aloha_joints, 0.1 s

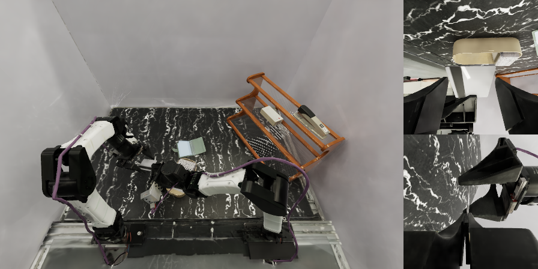R joints 68 107 61 23 0 -90, 232 178 148, 34 85 -40, 15 37 92, 0. L joints 2 100 74 -76 22 -63, 257 218 129, -16 -39 -91, 92 -38 0, 68. Camera -110 -20 812, 62 -2 -79, -1 -100 1
[0.032, 1.742, 1.299, -1.329, 0.389, -1.099, 0.74, 1.190, 1.874, 1.062, 0.403, 0.005, -1.569, 0.01]

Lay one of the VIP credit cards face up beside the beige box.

[0.053, 1.743, 1.347, -1.416, 0.386, -1.066, 0.74, 1.188, 1.870, 1.059, 0.373, 0.000, -1.563, 0.00]
